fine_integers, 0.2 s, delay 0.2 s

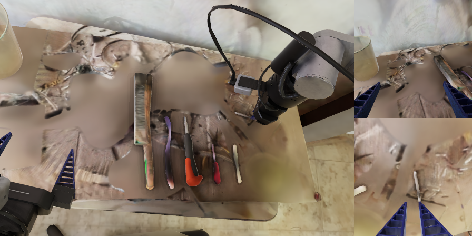R 357 -201 54, 0 0 -100, 90 -44 0, 20. L 241 314 203, 92 -27 -28, -29 -96 -2, 103. Camera 137 198 694, 30 -25 -92, -7 -97 24
35749,-20106,5383,26635,16647,-54,2037,24138,31423,20305,23694,-3669,17762,10340

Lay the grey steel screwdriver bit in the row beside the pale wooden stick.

36496,-20339,4597,25639,18187,-69,1988,24138,31423,20305,23694,-3669,17762,10340
